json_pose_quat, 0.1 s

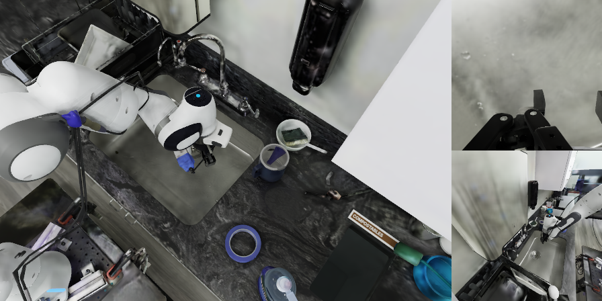R 587 -76 124, -1 0 -100, 42 91 0, 50. Camera 266 -452 1102, 35 31 -88, 66 -75 0
{"arm": {"position": [0.587, -0.076, 0.124], "rotation": [0.005, -0.216, -0.976, 0.000], "gripper": 0.050}}

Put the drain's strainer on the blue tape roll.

{"arm": {"position": [0.608, -0.023, 0.098], "rotation": [0.004, -0.233, -0.972, -0.001]}}
